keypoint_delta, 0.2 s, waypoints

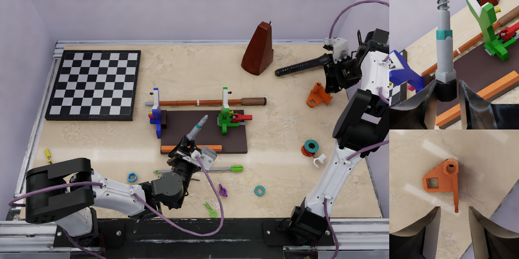R 456 862 629, -24 87 44, 88 0 48, 36. L -26 800 394, 30 0 95, 84 47 -26, 25. Camera 957, -1 88 48, 100 1 0

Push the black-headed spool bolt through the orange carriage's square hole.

R500501504500498500492500497 L500500500490494503510505497
